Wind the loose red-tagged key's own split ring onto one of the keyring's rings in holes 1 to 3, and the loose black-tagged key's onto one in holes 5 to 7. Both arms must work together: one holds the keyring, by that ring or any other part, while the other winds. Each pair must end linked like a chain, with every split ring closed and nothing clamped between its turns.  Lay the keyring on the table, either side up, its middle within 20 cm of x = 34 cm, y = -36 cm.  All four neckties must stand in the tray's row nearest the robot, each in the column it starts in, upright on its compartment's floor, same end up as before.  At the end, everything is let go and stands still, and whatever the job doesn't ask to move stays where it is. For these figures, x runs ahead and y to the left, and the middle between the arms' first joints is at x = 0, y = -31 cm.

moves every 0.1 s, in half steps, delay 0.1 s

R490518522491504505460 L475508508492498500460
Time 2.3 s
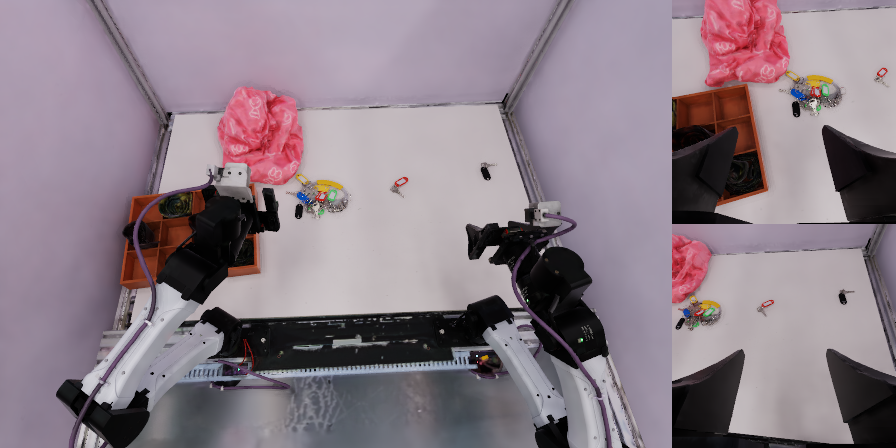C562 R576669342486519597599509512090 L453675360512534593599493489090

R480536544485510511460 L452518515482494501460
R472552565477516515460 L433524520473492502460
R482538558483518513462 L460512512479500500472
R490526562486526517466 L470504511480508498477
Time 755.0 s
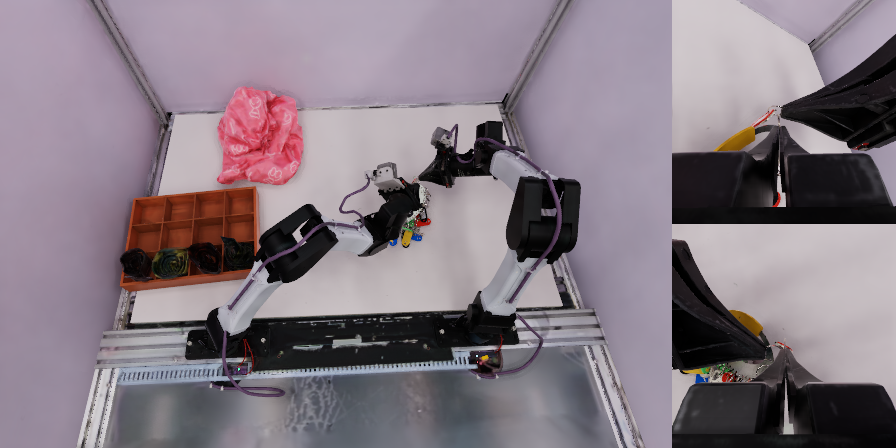C562 R553712400414544526530502595002 L551712396537512592573435479002

R502502501 L503512497
R503502503 L503510497
R503502503 L501510498
R503502503 L501510498
L501510498
L499508498
L500508500
R503502503 L496506501
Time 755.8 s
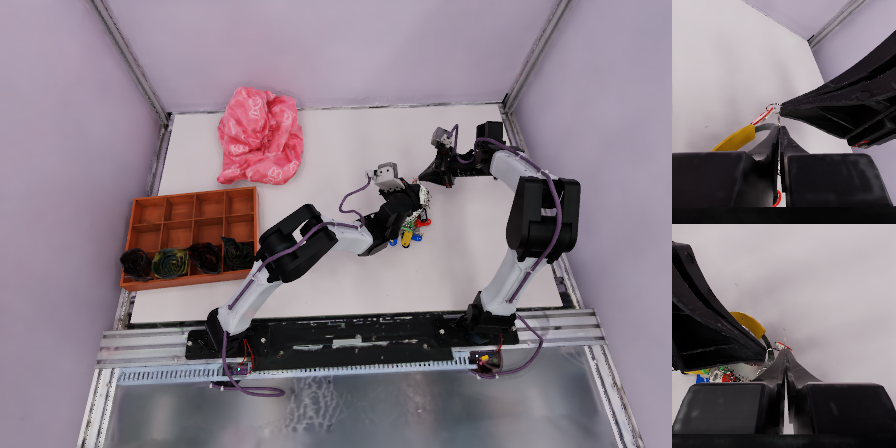C562 R552711398412541524529505596002 L553713395540514591573435478002

R511508509503506491499 L490500507501494498499
R520510519509508487499 L488498508503492497499
R523510520509508487499 L490498507503492497499
R523510520509508487499 L491498505501494498499
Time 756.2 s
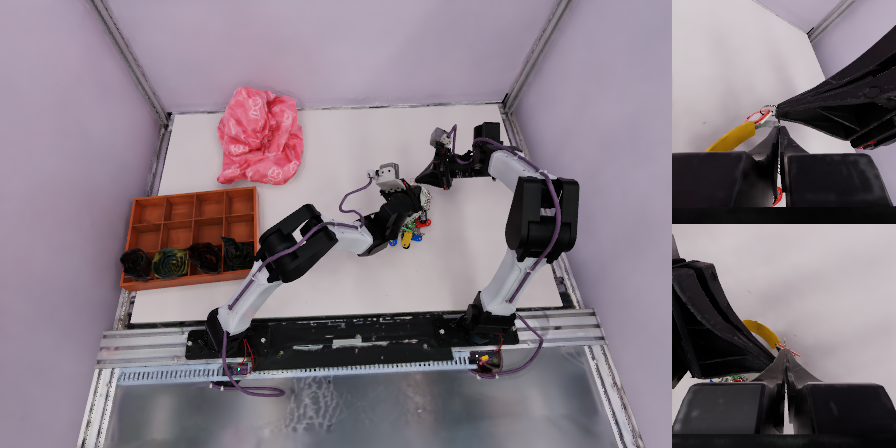C562 R551711397411541522528507596002 L553714395541514590573435477002

R520508517509506489499 L492496507501494498499
R515506514508504491499 L491494505501494498499
R511504509506502494499 L495494504
R507502504 L496494501
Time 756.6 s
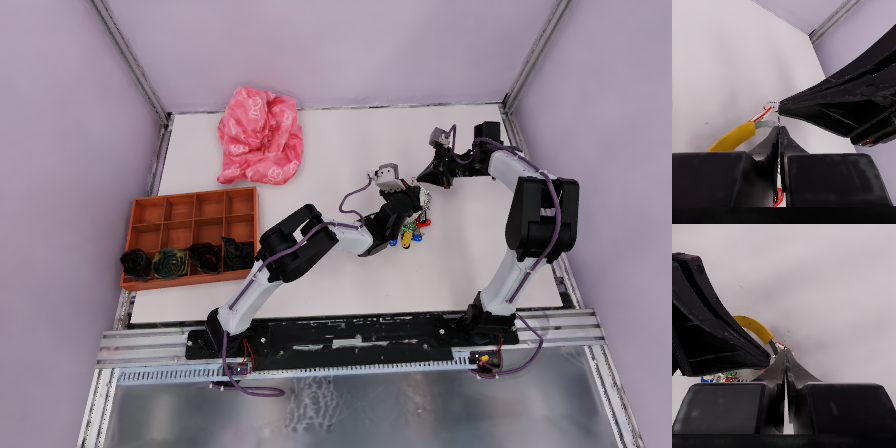C562 R552712399414544525530503595002 L552714395539514591573435479002

R504500501 L496496501
L498496501
hold
R499498496
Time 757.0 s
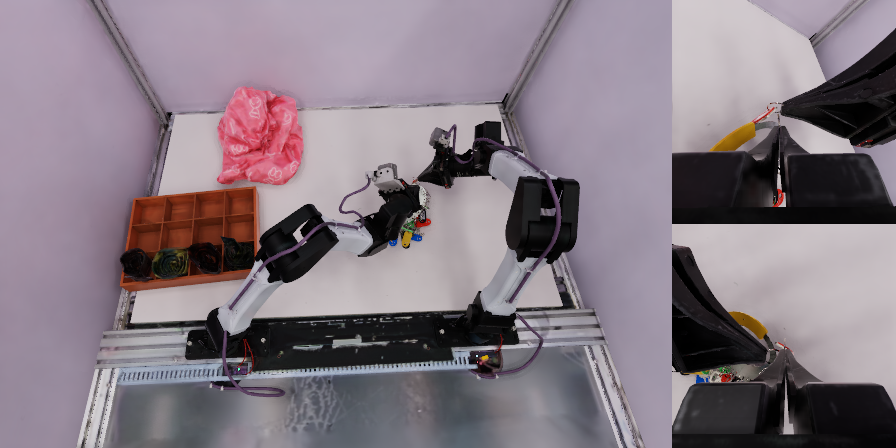C562 R553713400414545526530502595002 L552714395538513592573435479002

R499496496
R497496497
R498496499
R498496499
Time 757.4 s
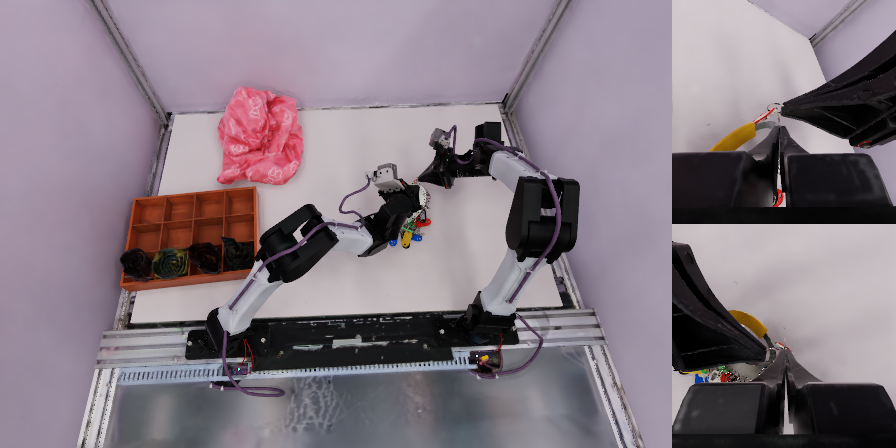C562 R553713400414545526530502595002 L552714395538513592573435479002

R497496497
R497496497
R497496497
R496496495
R498498494
R498498492
R496500493
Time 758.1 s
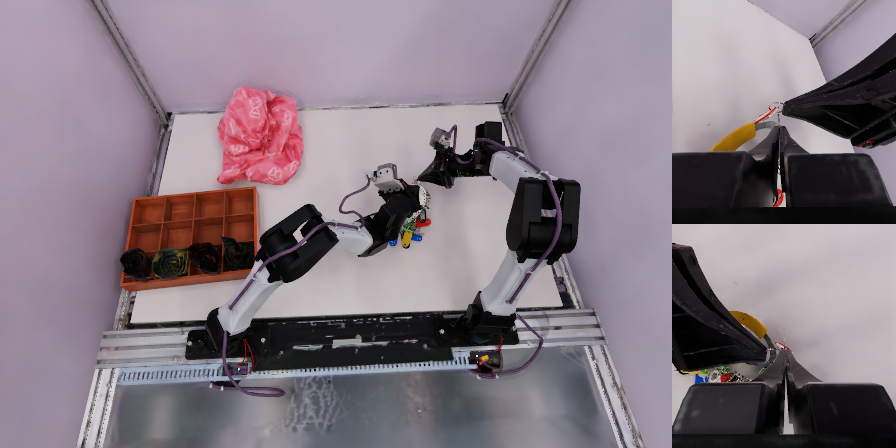C562 R553712400414544527530501595002 L552714395538513592573435479002

R495500491
R495502491
R495504491
R498504492
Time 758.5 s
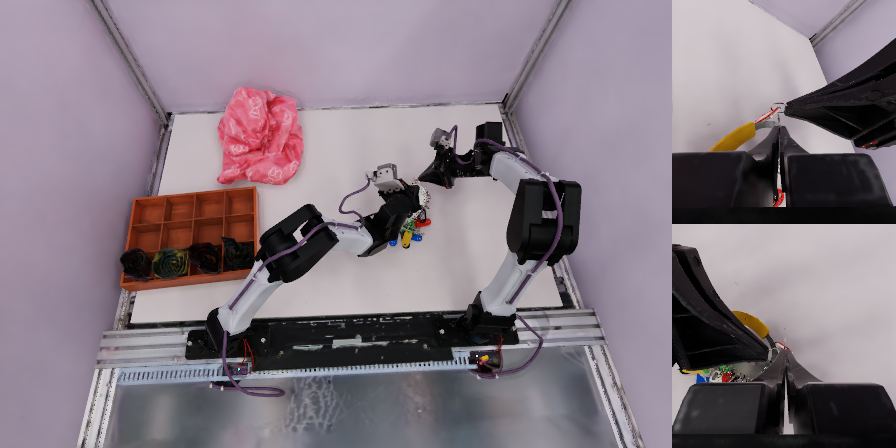C562 R553711399415544527530500595002 L552714395538513592573435479002

R498504492
R498506494
R496506495
R496506495
R496506495
R498506494
R498506494
R498504494
R499504496
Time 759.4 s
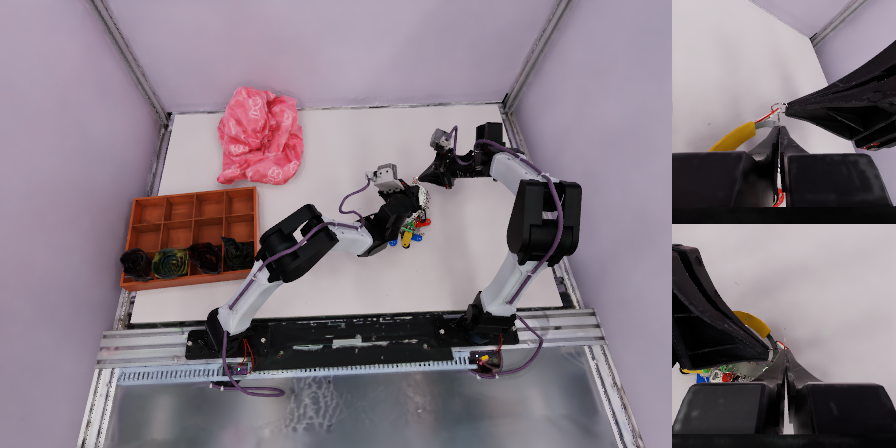C562 R553712399415544527530500595002 L552714395538513592573435479002

R499504496 L502496499
R499504496
R499504496
R499504496
R499504496
R499504496
R499502496
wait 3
R500502500
hold
R500504500
R501504502
R501504502
R501504504
R501504504
R501504504 L501496502
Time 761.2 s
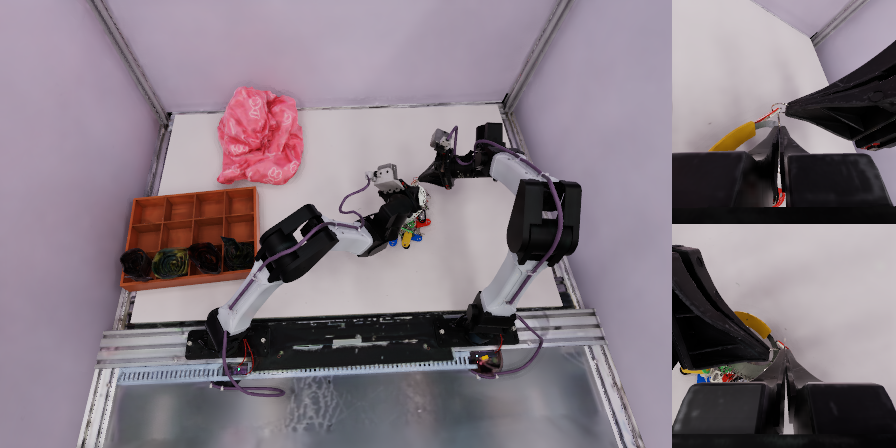C562 R553712399414543527530501595002 L552714395538514592573435479002

R501504504 L501494502
R501504504 L501494502
R502504506 L502494499
R504504505 L502494501
R502504506 L501494502
R501504504 L501494502
R501502504 L501494502
R501502504 L502494499
R501502504 L501494502
L501494502
L501494502
L502494499
L502494499
L501494502
L501494502
L501494502
L502494499
L501494502
L501494502
R501500502 L501496502
L502496499
R501500504 L502496499
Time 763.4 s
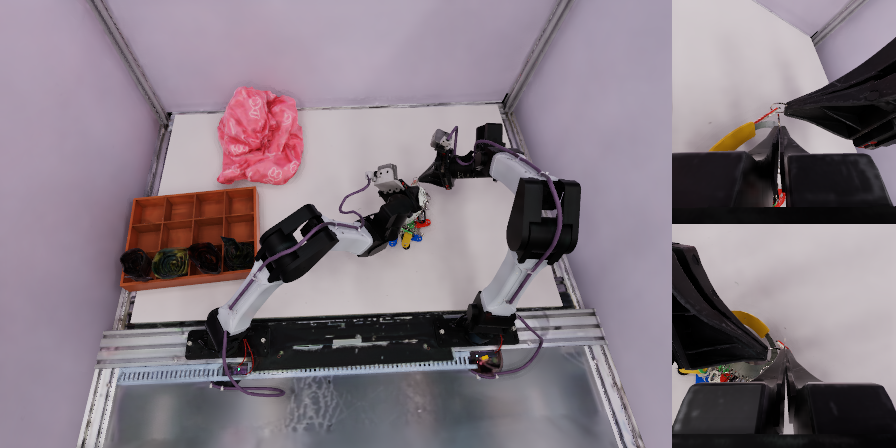C562 R554713399414544527531501595002 L552714395538513592573435479002

hold
R499494502 L498506501
R497492503 L500506500
R497492505 L500508500
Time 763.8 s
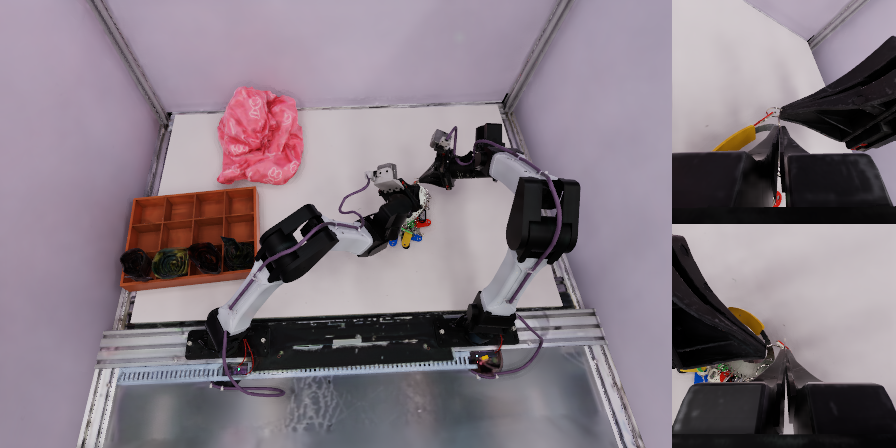C562 R554714399415545527531502595002 L552713395538512592572434479002

R497492505 L499508498
R497492505 L499508498
R499492504 L499506498
R499492504 L500506500
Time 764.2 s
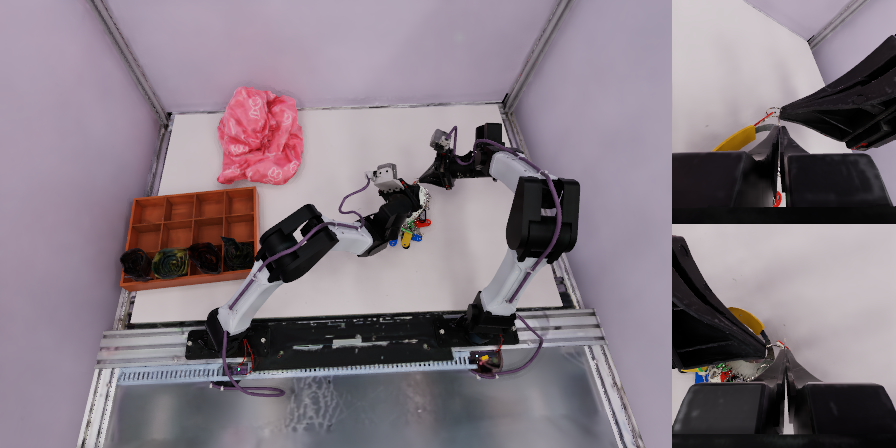C562 R554714399415545527531503595002 L552713395538512592572434479002

R499492502 L500506500
R497492503 L500506500
R499492502 L499506498
R499492504 L499506498
R499492502 L499506498
R499492502 L498506501
R499492502 L498506501
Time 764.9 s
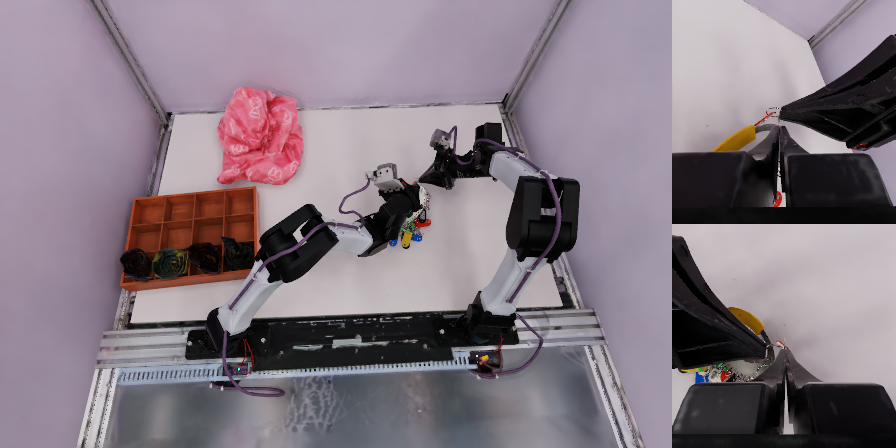C562 R554714399415546526531503595002 L552713395538512592572434479002

R499492502 L498506501
R499492502 L499504498
R499492502 L499504498
R499492502 L499504498
R499492502 L498506499
R498492501 L498504499
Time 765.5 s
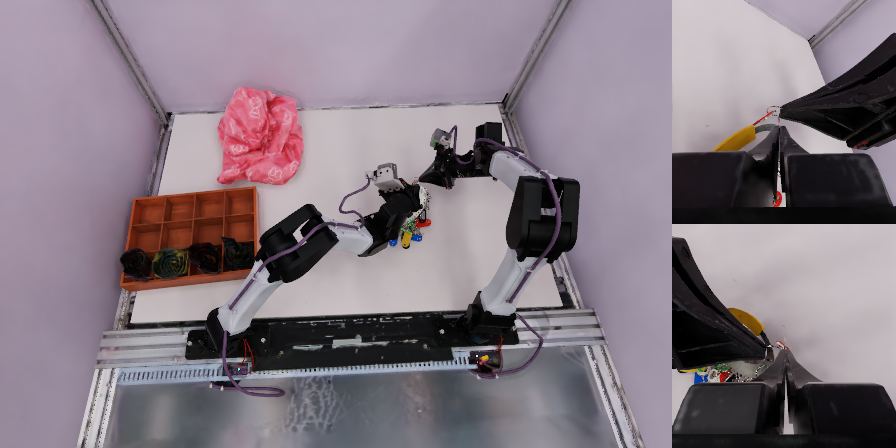C562 R554713400415545526531502595002 L552713395538512592572434479002

R498492501 L498504499
R498492501 L498504499
R498492501 L499504498
R500496500 L499504498
hold
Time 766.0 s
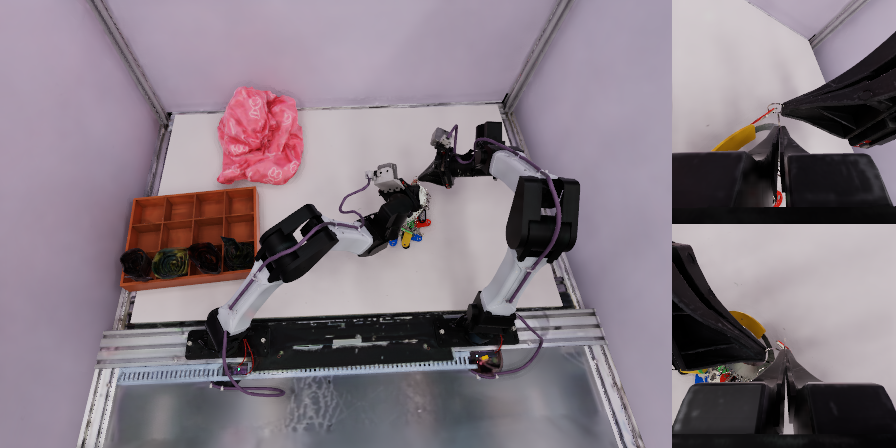C562 R553712400414543526530502595002 L552713395538513592573435479002

hold
R504502501
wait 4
R501502498
R500502494
R500502492
R500502487
R500502487
R498504488
R499506490
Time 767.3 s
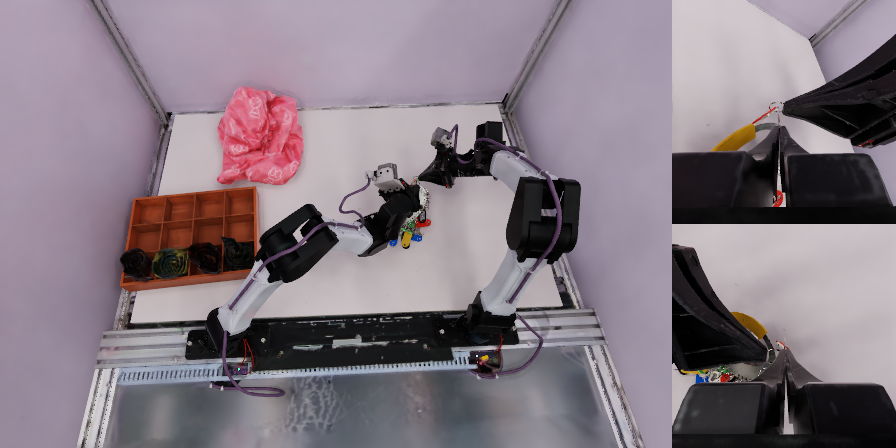C562 R553711399414543526530501595002 L552713395538513592573435479002

R500508492
R500508492
R500508492
R500508492
R500506494
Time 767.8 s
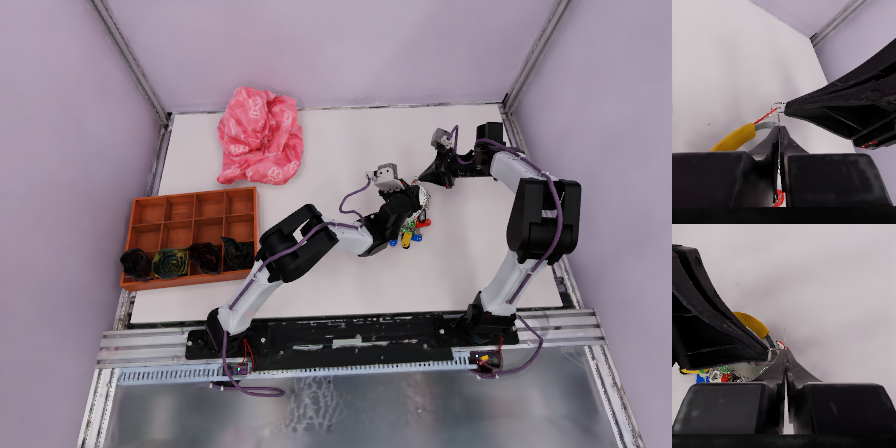C562 R553712399414543527530501595002 L552714395538514592573435479002

R499506496
R499506496
R499506496
R499506496
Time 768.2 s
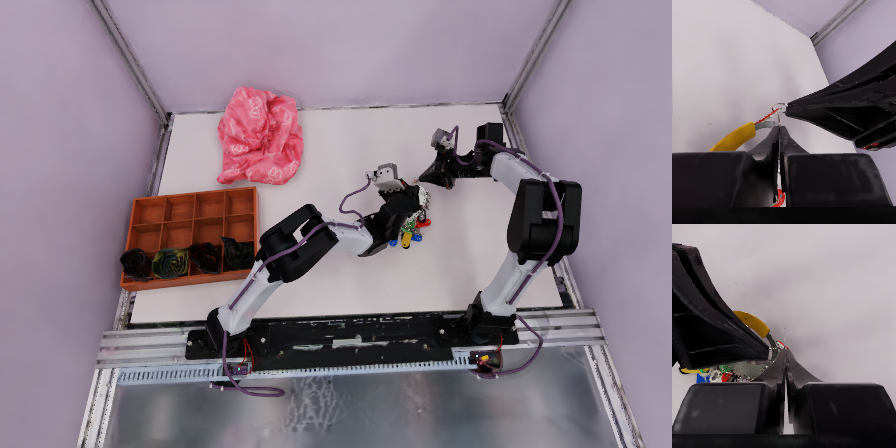C562 R553712399414544527531501595002 L552714395538514592573435479002

R499504496
R497504497
R497502497 L501496502
R497500497 L501496502
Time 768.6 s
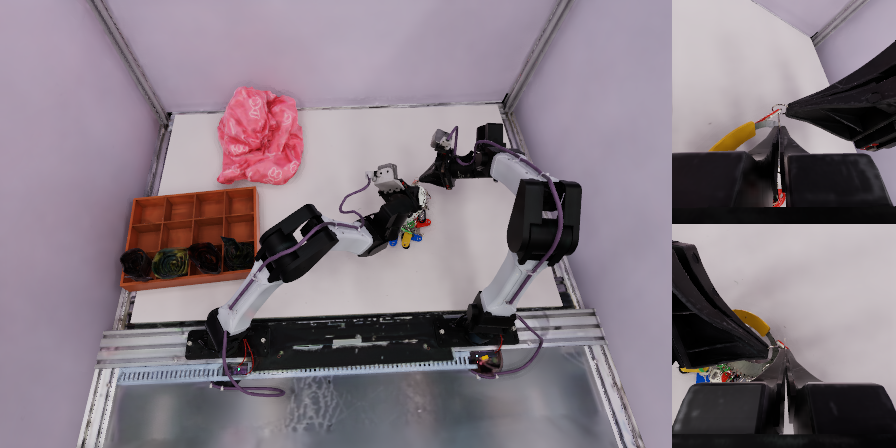C562 R554712399415545527531501595002 L552714395538514592573435479002

R497500497 L501496502
R497500497 L500496500
R497500497
R497500497
R497500497 L501496502
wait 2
L502496499
R499500498 L502496499504500505499
R501498498 L502496499505500511499
L502496501507500517499
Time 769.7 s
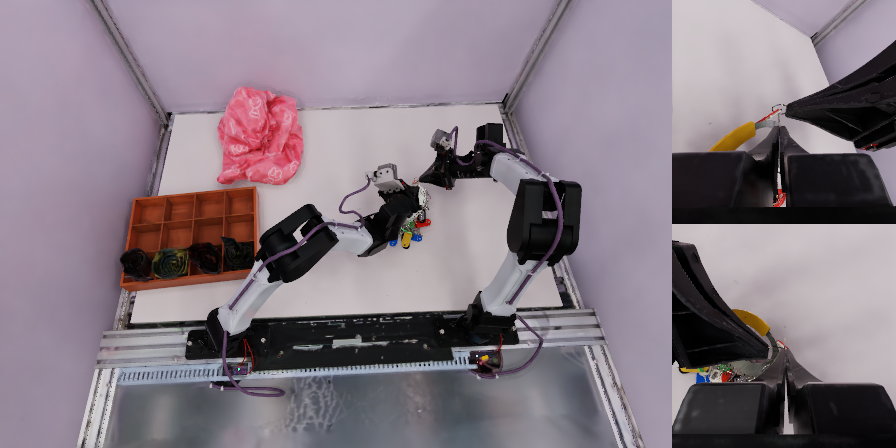C562 R554712399415545527531501595002 L551714395538514592574436479002

R503498497 L502496501508500520499
R505498496 L502494501510500524499
R505496496 L504494501508498527499
R507496496 L504494501509498529499
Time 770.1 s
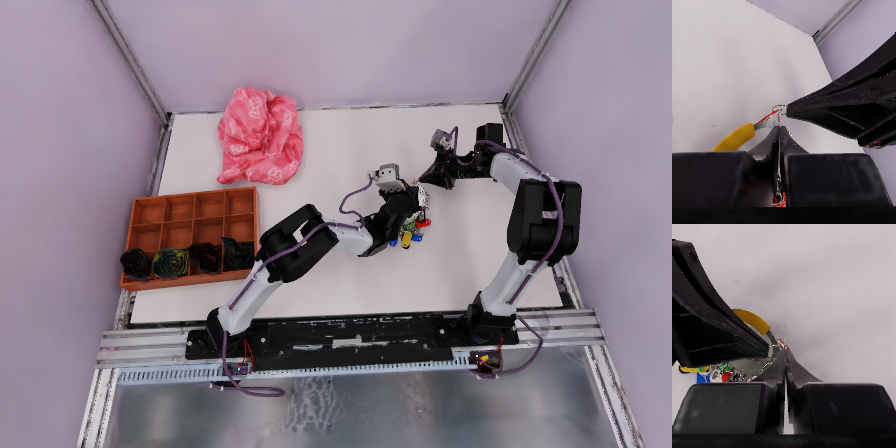C562 R554712399415545527531501595002 L551714395538513592577441476002

R509496495 L504494501509498529499
R509496495 L505496503509498531499
R511494495 L505494503507496531499
R511494495 L505496503507496531499
